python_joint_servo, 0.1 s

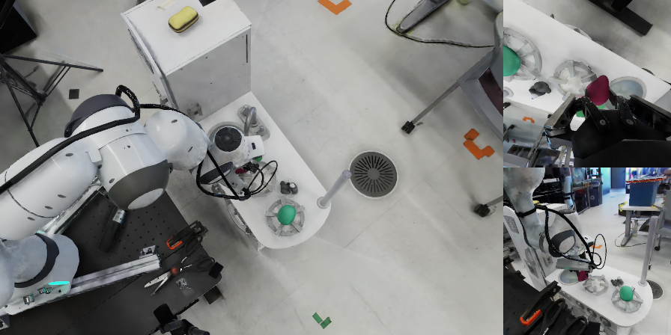R joints -3 66 3 -104 -3 178 -25, 593 28 78, 13 6 -99, -45 89 -1, 48. Camera 386 -348 1366, 17 26 -95, 84 -55 0
arm.servo_j([-0.049, 1.158, 0.061, -1.809, -0.054, 3.104, -0.434])
arm.gripper.move(0.048)

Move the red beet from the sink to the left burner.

arm.servo_j([-0.185, 1.165, 0.111, -1.714, -0.135, 2.963, -0.608])
arm.gripper.move(0.008)
